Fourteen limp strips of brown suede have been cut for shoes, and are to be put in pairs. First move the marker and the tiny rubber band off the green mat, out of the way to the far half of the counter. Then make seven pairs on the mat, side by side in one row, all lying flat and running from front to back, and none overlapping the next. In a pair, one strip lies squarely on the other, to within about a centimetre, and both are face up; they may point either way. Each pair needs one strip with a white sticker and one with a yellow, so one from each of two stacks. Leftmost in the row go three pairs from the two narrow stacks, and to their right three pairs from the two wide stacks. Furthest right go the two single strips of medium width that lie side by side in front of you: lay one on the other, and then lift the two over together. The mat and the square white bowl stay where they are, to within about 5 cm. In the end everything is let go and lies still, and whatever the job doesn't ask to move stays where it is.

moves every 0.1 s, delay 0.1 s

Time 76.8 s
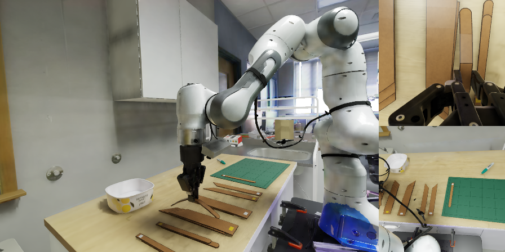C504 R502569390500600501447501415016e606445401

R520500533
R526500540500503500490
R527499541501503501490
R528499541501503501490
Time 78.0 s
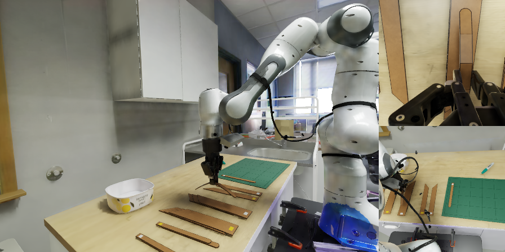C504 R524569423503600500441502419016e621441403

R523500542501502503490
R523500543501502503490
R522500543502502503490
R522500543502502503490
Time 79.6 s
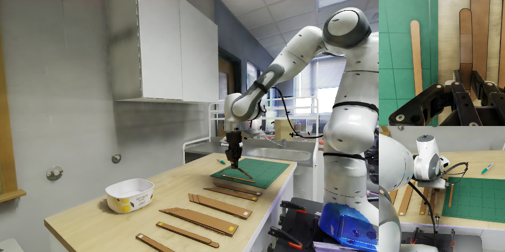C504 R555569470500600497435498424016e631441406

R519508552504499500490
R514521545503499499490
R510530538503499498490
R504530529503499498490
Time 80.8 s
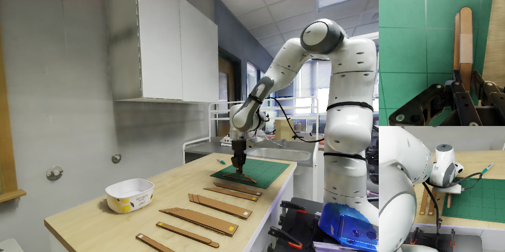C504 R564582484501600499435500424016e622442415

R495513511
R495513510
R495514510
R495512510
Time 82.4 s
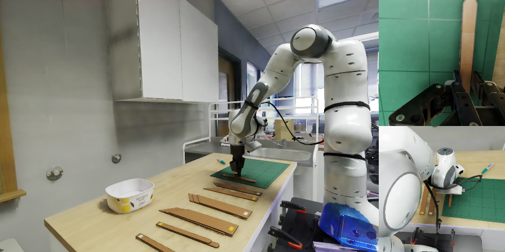C504 R563588487501600501436501424016e616444419

R500499498
R500499498
R500499498
R501499499
R501499499
R501499499
R501499499
R501499499500501500523
R501499499500501500523
R501499499500501500523
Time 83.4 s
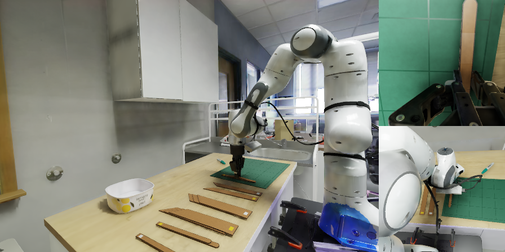C504 R563588487501600501436501423020e616444419

R501499499500501500515
R501499499500501500506
R501499498
R501499498
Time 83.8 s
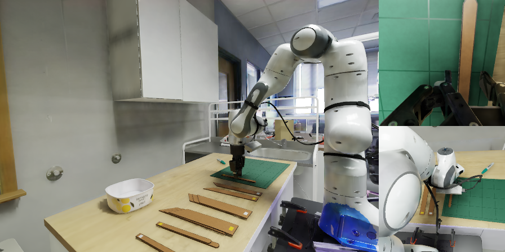C504 R563588487501600501435501424039e616444419

R501499498
R501499498
R501499498
R501499498
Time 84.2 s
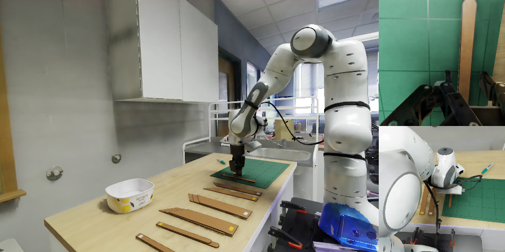C504 R563587487501600501435501424039e616444419

hold
R498480495
R494461491
R487458481
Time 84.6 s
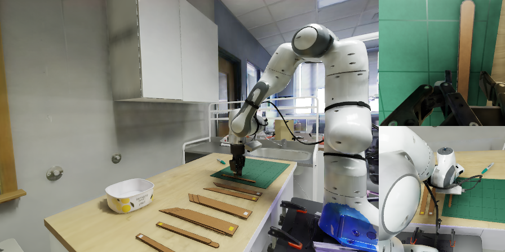C504 R563586486500600501435501424039e618444418

R479461472
R475474465
R474487460
R475496459
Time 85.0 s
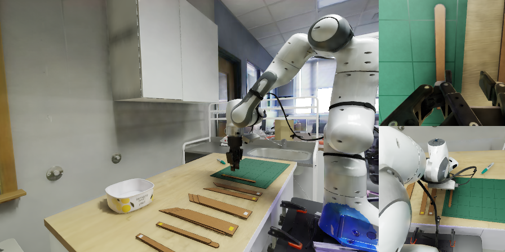C504 R556575479499600501434500424039e625442411

R475500459500498498500
R474501460
R474501461
R474500460500498499500
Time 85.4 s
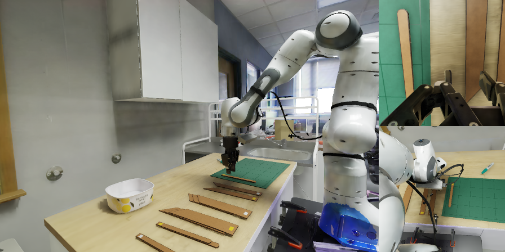C504 R548574466500600501435501424039e626441409

R473500459
R473500459
R472500458499499500500
R472500458
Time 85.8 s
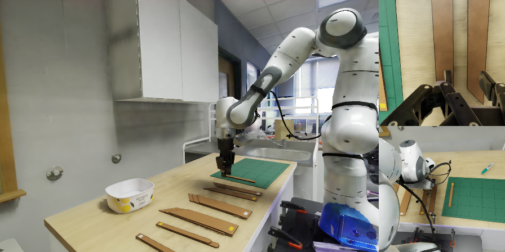C504 R541574455500600502437501422039e625441407

R471501459499499500500
R470501459
R467501459499499500500
R466501460
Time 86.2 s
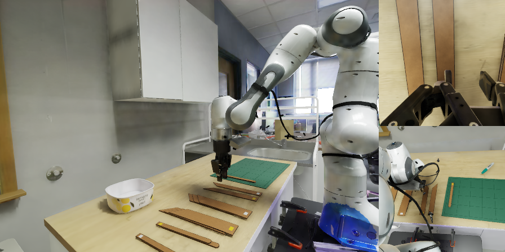C504 R534574442500600502438501422039e624441405

R464502460499499499500
R463504460
R462506460498499498500
R462507459498499498500
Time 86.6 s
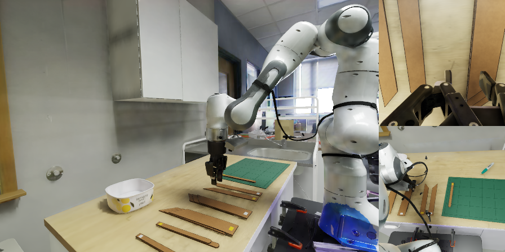C504 R526573430499600503439501421039e622441404

R462507459498499498500
R463507459498499498500
R463507458498499497500
R462507457498499497500
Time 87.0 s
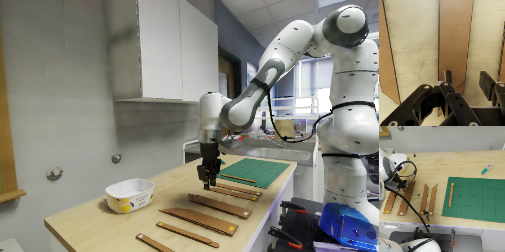C504 R518573419498600503440501420039e617442403

R462507457498499497500
R462507457498498497500
R462508458498498497500
R462508459499498497500
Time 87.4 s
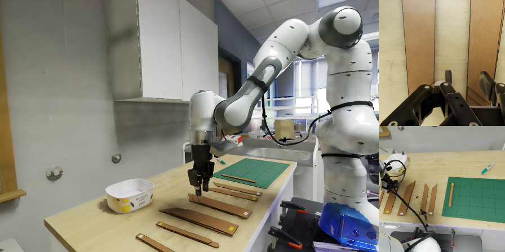C504 R509572407498600502441500419039e611443403

R462509458
R462509458
R462509458
R462509458
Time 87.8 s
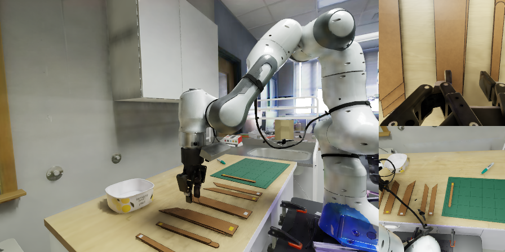C504 R501572395498600501442500419039e604445402

R461509458
R462510459
R462512458
R461515458
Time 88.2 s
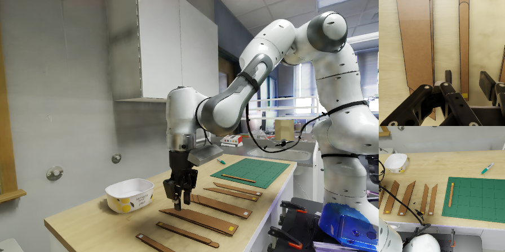C504 R493572383498600501442500419039e596448401

R463516460
R467522465
R470527470
R477524480
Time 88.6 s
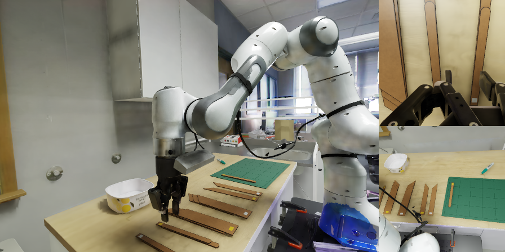C504 R485574372499600501442500419039e588452399

R481528485
R484528489
R487526492
R488525493
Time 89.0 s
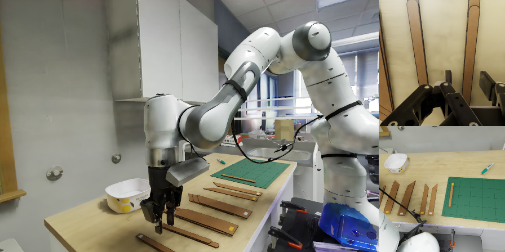C504 R482579368500600501442501419039e583456398

R489524494
R489523495
R489520495
R489520496
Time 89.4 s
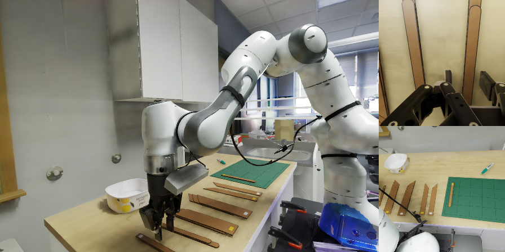C504 R482583368501600501442502419039e580458398

R489519496
R489519496
R489519496
R489519497
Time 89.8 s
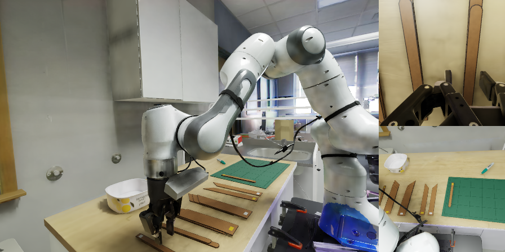C504 R482585368501600501442502419039e579459398

R490516497
R490514497
R490512497
R490512497
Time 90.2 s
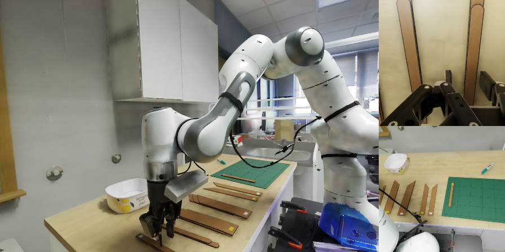C504 R482587368501600501442501419039e578460398

R490511497
R491511497
R493508498
R496505499
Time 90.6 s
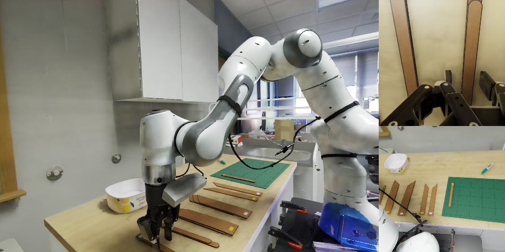C504 R480589367501600501442501419039e577461398

R498501500
hold
R501497500
R502497500
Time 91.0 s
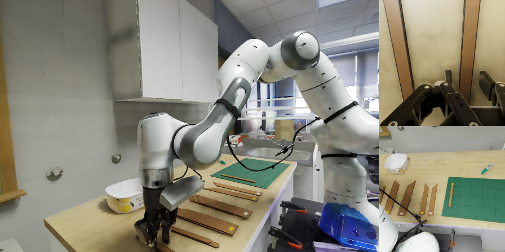C504 R479590367501600501442501419039e575462397

R503498500
R503498501
R503498501
R503498501
R503498501
R503498501
R502498500
R502499500500502500500
R502499500
R502500500
R502500500
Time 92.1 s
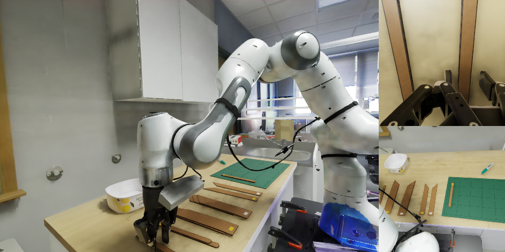C504 R478590366500600501441501419039e575462397

R502500500
R502500500
R502500500
R502500500
hold
R501500500500500500461
R501500500500500500461
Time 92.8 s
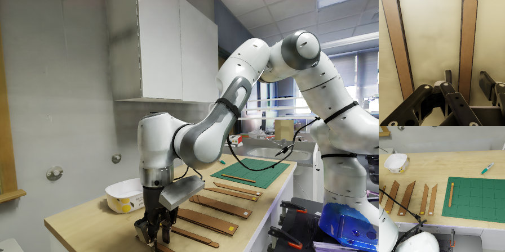C504 R479590366501600501441501419037e575462397

R500500500500500500464
R500500500500500500473
R500500500500500500483
R500500500500500500484
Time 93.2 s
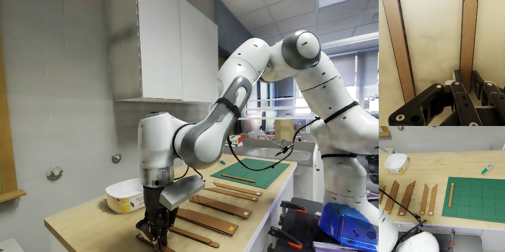C504 R479590366501600501441501419016e576462397

R500500500500500500484
R500500500500500500484
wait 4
R501479500
R502459500
R512450503
R522449505
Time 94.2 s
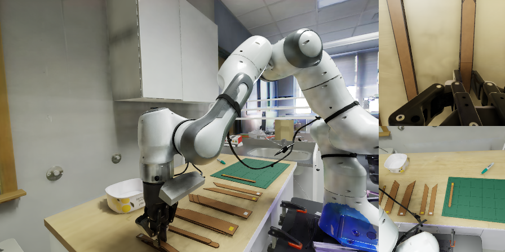C504 R479585367500600502440501420016e578460397

R529462506
R532476507
R530487507498498498490
R525493506498498498490
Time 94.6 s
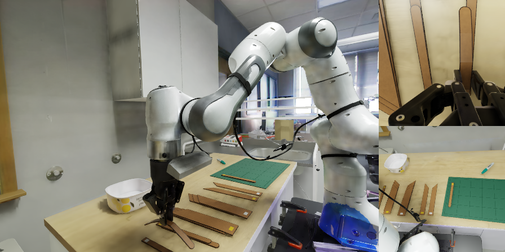C504 R484573369499600503439502421016e587453397

R520494505498498499490
R515495504498498499490
R512495503498498500490
R510495502497498500490
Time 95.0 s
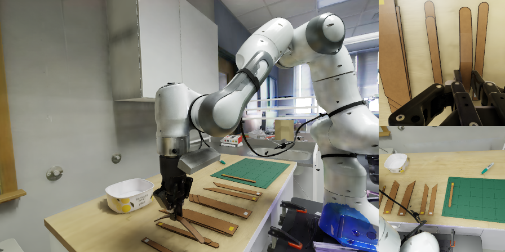C504 R490572370500600503439503421016e592450398

R510495501497497500490
R508495501497497500490
R505496500498497500490
R502497499498498500490
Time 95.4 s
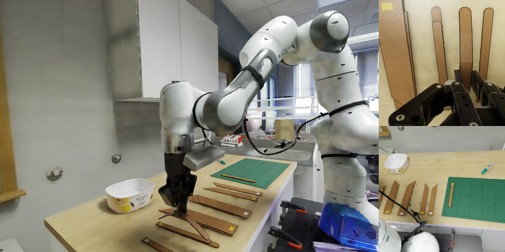C504 R493570371501600503439503421016e595449398

R500499498498498500490
R499500498498498500490
R499500498498498500490
R499500498498498500490
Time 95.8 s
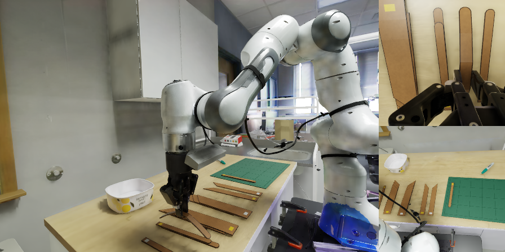C504 R494570371501600503439503421016e596449398

R499500498
R498500499
hold
hold
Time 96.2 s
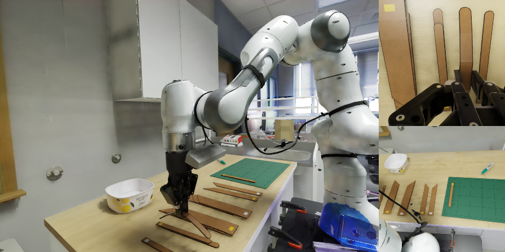C504 R494570371501600501440502420016e596449398

hold
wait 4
R507501511
R514501523
R521500535
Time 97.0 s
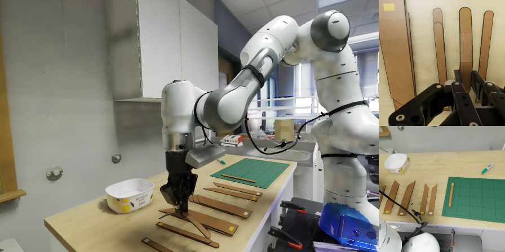C504 R494570372501600501441501420016e596448399

R527498543500501501490
R529496545
R531495545
R532495544501501501490
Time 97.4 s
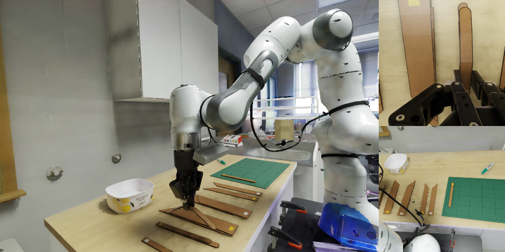C504 R499571383501600500440501420016e601446400

R532495542
R532496542
R532496542500501501490
R531496541
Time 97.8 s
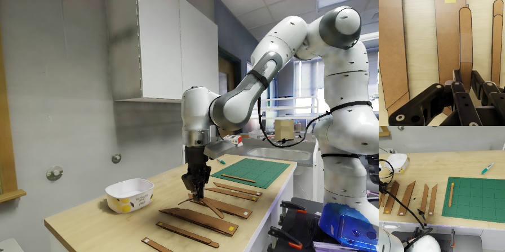C504 R507571396501600500439501421016e609444401

R531496542
R530496542501501501490
R530496541
R529496541
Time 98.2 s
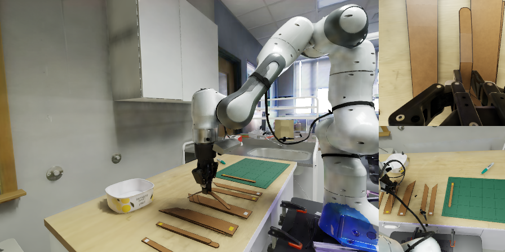C504 R515571408501600500438501421016e615442402

R529496541500501501490
R529496540
R529496541
R529496541500501501490
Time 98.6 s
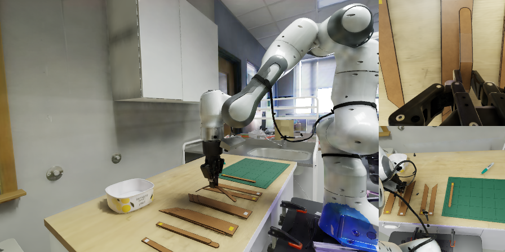C504 R523571421502600500437501422016e621442403

R528496540
R528496540
R528496541501501501490
R527497541
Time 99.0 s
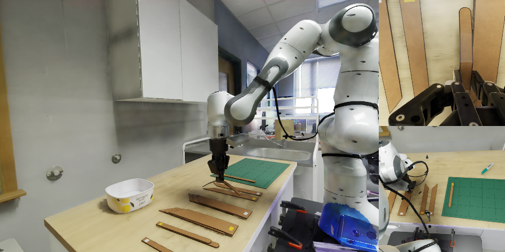C504 R531571432501600499436500423016e625441403

R528497542
R528497543
R528497543
R528497544
